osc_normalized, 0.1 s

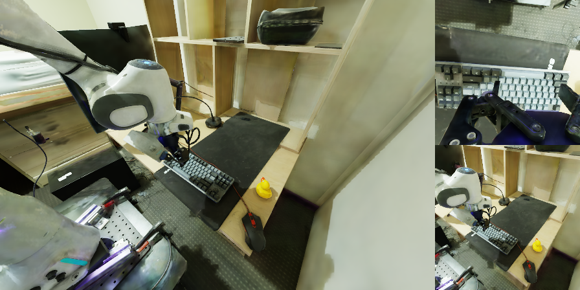R 372 -53 149, 5 10 -99, -5 99 10, 88. Camera 162 -418 552, 62 45 -65, 58 -81 -1

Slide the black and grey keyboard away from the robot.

[-0.025, -0.008, -0.087, -0.023, 0.017, -0.020, -0.99]
